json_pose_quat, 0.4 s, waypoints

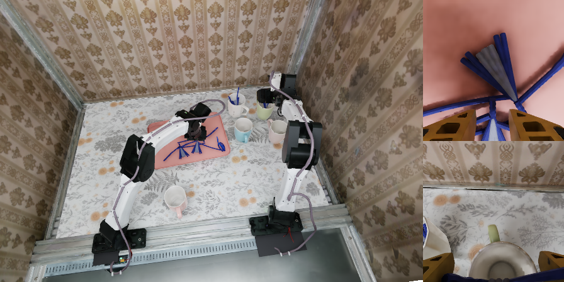R 550 -368 164, 80 13 -59, 12 -99 -5, 66. L 423 -23 42, 33 -6 -94, -13 -99 2, 24. Camera -192 -49 961, 54 -4 -84, -10 -100 -2
{"right": {"position": [0.550, -0.368, 0.164], "rotation": [0.050, -0.889, -0.044, -0.452], "gripper": 0.066}, "left": {"position": [0.423, -0.023, 0.042], "rotation": [0.022, 0.983, -0.063, 0.171], "gripper": 0.024}}

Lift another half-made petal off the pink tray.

{"right": {"position": [0.551, -0.369, 0.140], "rotation": [0.050, -0.888, -0.047, -0.454], "gripper": 0.062}, "left": {"position": [0.424, -0.022, 0.034], "rotation": [0.021, 0.984, -0.063, 0.167]}}
